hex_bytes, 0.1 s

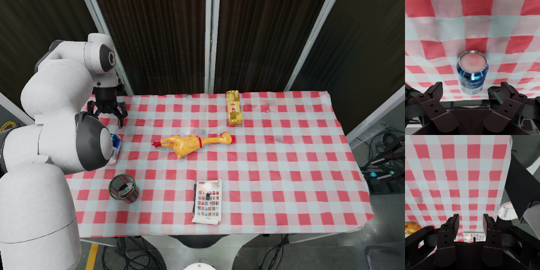R 501 609 228, -47 88 -1, 1 -1 -100, 36. L -367 775 470, -3 73 -68, 100 -1 -5, 85. Camera 867, 0 87 49, 100 0 0

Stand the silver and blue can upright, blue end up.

8098017F780080080094080380280E800800800013
